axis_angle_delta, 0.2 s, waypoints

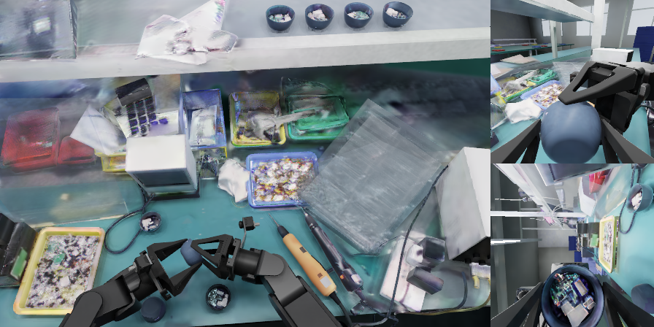R 383 99 174, 34 94 0, -1 0 -100, 61. L 374 117 178, 50 -87 0, -87 -50 0, 60. Camera 111 13 940, 54 -4 -84, -7 -100 0

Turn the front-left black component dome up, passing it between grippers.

right position: 0.0 0.0 0.0; rotation: -0.51 -0.86 -0.01 0.7; gripper: 8.2
left position: 0.0 0.0 0.0; rotation: 0.81 0.54 0.23 0.3; gripper: 4.7
